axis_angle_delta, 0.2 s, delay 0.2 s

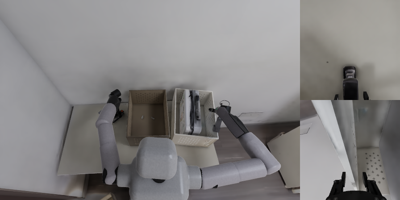R 501 -420 220, 55 -11 -83, 20 98 0, 39. L 527 349 47, -10 9 -99, 67 74 0, 58. Camera -115 29 1286, 54 3 -84, 4 -100 -1

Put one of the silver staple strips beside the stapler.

right position: 0.0 0.0 0.0; rotation: 0.05 -0.22 0.97 0.1; gripper: 4.0
left position: 0.1 -0.2 4.6; rotation: -0.86 -0.44 0.26 0.4; gripper: 5.8
